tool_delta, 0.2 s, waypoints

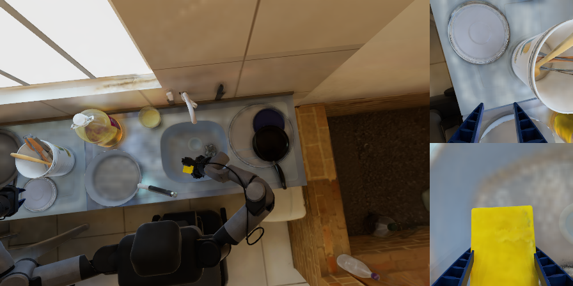R -119 1349 53, -48 88 -1, 22 13 97, 65. L -840 1063 -78, -21 96 18, 4 -17 98, 35. Camera 1453, 0 99 14, 100 0 0

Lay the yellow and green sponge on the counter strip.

R518474456503500491460 L500500500500500501499
